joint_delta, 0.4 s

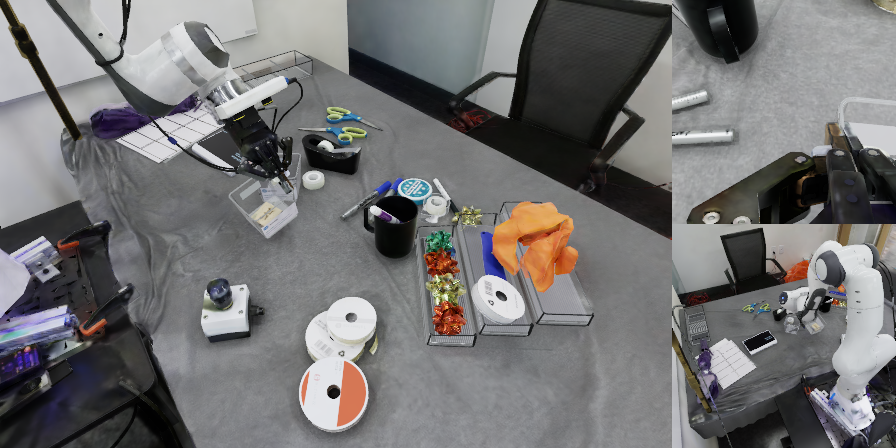R joints 2 24 -1 -128 -74 133 -32, 536 -120 122, 14 -70 -70, -99 -11 -9, 3. Camera 267 -716 612, 39 62 -68, 82 -58 -5

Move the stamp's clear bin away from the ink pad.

R495418501421543524695498
